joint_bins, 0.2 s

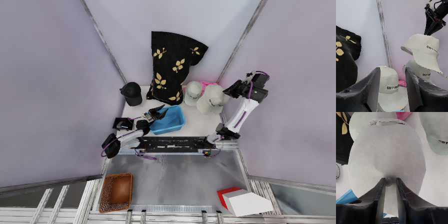R joints -33 92 134 -86 -29 17, 304 -388 418, 80 7 -60, -33 -79 -53, 16. L joints -47 58 21 78 11 3, 197 60 373, 38 -66 64, -79 -60 -15, 36. Camera -166 17 955, 49 3 -87, 1 -100 -3

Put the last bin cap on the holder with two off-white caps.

121 122 116 144 131 104 0 128 128 128 128 128 128 112
